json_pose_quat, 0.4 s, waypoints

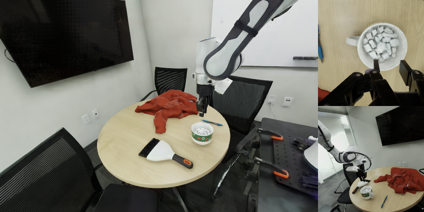R 464 -12 195, 0 0 -100, 6 100 0, 36. Camera 295 570 570, 54 -69 -47, -82 -56 -11
{"arm": {"position": [0.464, -0.012, 0.195], "rotation": [0.001, -0.031, -1.000, 0.002], "gripper": 0.036}}

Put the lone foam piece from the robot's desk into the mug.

{"done": true}
